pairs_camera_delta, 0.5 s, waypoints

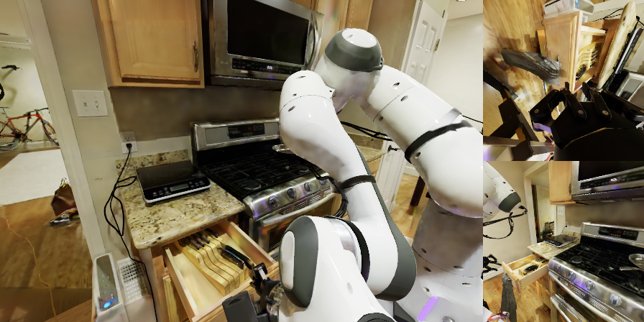R 40 319 479, -25 42 87, -38 -87 31, 34. Camera 450, 1 -95 -32

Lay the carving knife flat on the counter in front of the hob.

position x=+18 y=-20 z=+3 rotation rx=+2.3 ry=-0.6 rz=-0.7 grip=-1
